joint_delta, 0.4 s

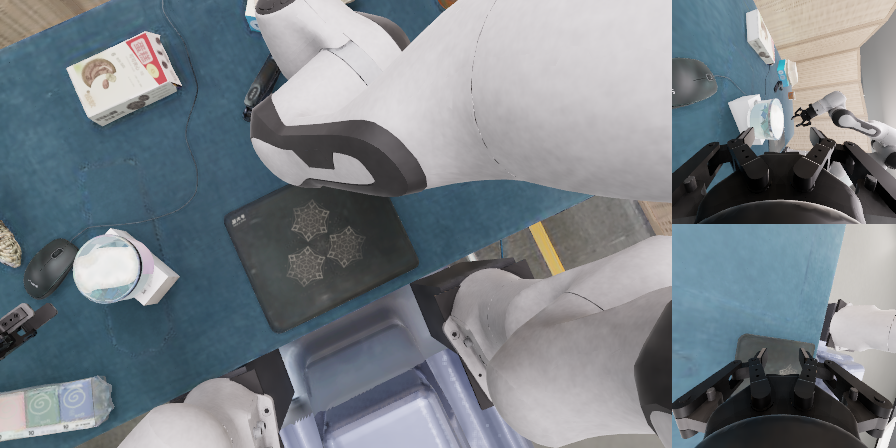R joints 15 1 6 -149 0 121 50, 285 -140 93, -45 -18 -88, -84 -25 48, 51. L joints 37 18 27 -142 -49 83 42, 266 388 144, 33 -91 -23, -4 -26 96, 85. Camera 156 -29 799, 10 -3 -99, -37 -93 -1

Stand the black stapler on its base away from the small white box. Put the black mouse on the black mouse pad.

R512563512606453573431501 L397350463484629710516501
